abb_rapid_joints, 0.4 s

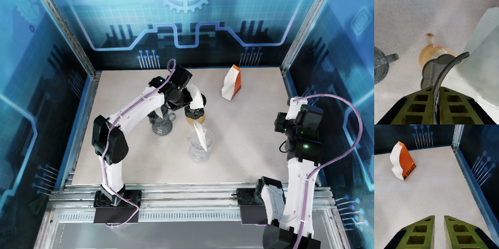R joints -18 43 53 -45 -6 -5, 247 -368 270, 80 -16 -57, -18 -98 1, 9. L joints -38 112 105 -56 -1 -56, 376 10 187, 37 -26 -89, 23 -90 36, 5. Camera -157 -12 941, 49 2 -87, -1 -100 -2
T_ROB_R: MoveAbsJ [-18.4,42.9,52.7,-45.0,-5.7,-4.9], vmax, fine, tool0;
T_ROB_R: g_MoveTo 9.5;
T_ROB_L: MoveAbsJ [-38.1,111.7,104.7,-55.7,-1.0,-56.3], vmax, fine, tool0;
T_ROB_L: g_MoveTo 5.1;

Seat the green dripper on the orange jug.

T_ROB_R: g_MoveTo 9.6;
T_ROB_L: MoveAbsJ [-39.3,109.6,103.2,-52.7,-2.4,-58.1], vmax, fine, tool0;
T_ROB_L: g_MoveTo 0.0;
